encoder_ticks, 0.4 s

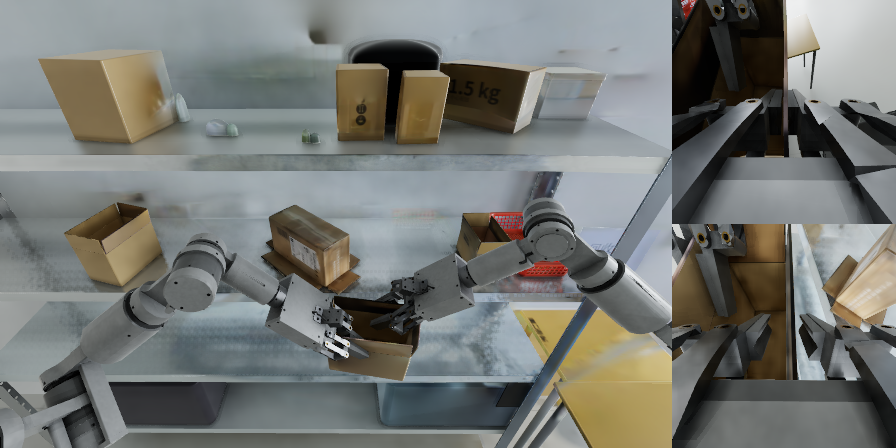R joints 148 -57 -120 -101 72 81 -19, 554 -88 121, 24 64 -73, 97 -16 18, 32. L joints 41 92 -51 -100 -48 83 23, 482 -44 107, 4 -69 -72, -97 16 -20, 4. Torso joints 323. Base. Camera 100 1 652, 83 0 -55, 0 -100 0
3732,1395,678,898,2871,2965,1833,32,2509,3091,1463,912,1501,2995,2311,4,323,0,0,2048

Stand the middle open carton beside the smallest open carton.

3732,1395,678,900,2872,2965,1826,3,2509,3091,1463,912,1501,2995,2311,3,323,0,0,2048
